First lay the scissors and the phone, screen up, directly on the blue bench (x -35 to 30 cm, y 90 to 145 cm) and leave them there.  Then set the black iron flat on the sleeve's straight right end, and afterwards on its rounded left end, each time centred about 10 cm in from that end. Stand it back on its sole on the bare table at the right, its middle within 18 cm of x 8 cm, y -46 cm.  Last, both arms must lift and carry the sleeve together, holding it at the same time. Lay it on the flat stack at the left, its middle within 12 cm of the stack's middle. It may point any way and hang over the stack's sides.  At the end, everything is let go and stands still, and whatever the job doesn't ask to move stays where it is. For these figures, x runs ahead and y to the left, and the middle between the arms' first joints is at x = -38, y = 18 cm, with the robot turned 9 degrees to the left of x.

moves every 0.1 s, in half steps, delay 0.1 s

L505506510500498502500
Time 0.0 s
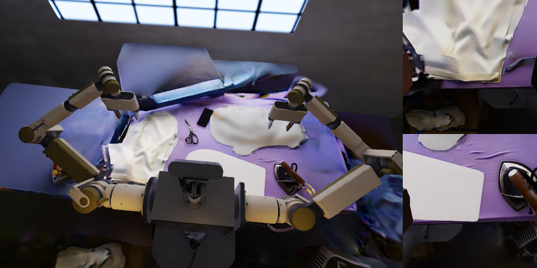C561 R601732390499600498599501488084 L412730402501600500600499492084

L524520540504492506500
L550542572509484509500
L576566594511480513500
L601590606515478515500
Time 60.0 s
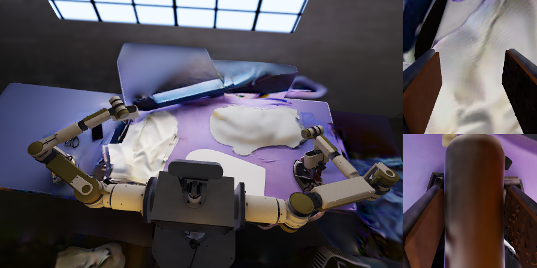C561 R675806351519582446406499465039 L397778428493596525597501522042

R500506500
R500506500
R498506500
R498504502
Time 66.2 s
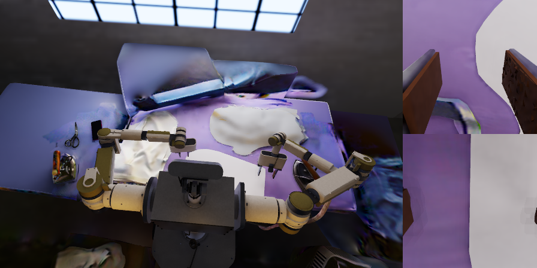C561 R607825358492590458402500519083 L482811384500600500600500509042

L504500496
hold
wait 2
L502530504
L503588508
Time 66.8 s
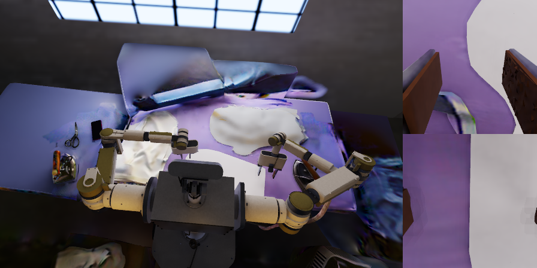C561 R607825358492590458402500519083 L482813384500600500600500509042

L498600504
L498552496
L498510496
hold
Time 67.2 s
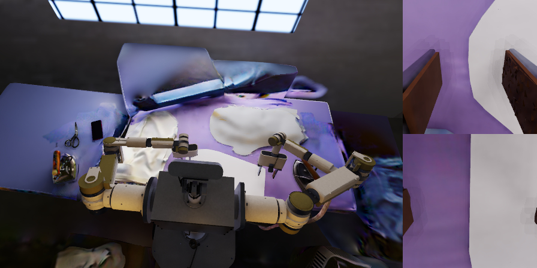C561 R607825358492590458402500519083 L481826384500600499600500509042

hold
hold
R500502498500502500460 L502502502
R498502498500502500460 L502504502
R498502498500500500478 L502502500
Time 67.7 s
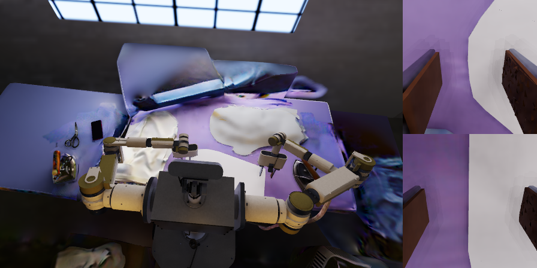C561 R606825358491591458402500520048 L482826385500600499600500509042

R498504496500502500492 L502502500
R498504496 L504504500502498500500
R498504498 L502504500
R498504498 L502504498
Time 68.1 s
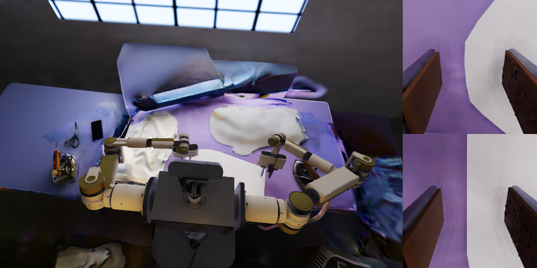C561 R606826358491591458402500520041 L482827385500600500599500510042

R500504498 L500504500
R500504500 L500504500
R500506500 L500504500
R500506500 L500504500
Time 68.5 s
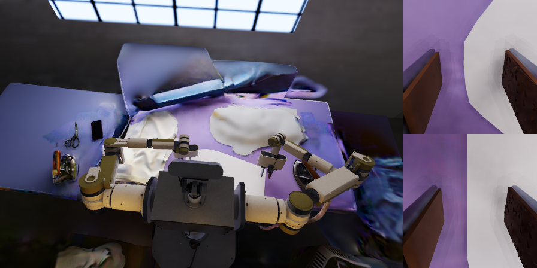C561 R606826358491591458402500520041 L482828385500600500599500510042

R500504498 L500504500
hold
R500504500 L500504500
R500504500 L500504500
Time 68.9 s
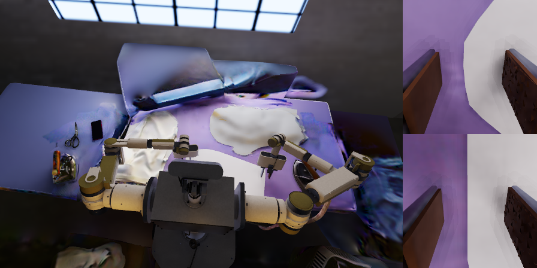C561 R606827358491591458402500521041 L482828385500600500599500510042

R500504500 L500504500
R500504500
R498504500 L500504500
R500504500
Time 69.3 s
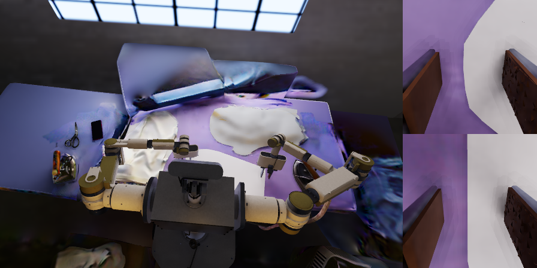C561 R606828358491591458402500521041 L482829385500600500599500510042

R500504498 L500504498
R500504498 L500504500
R500500500 L500500500
R500500500
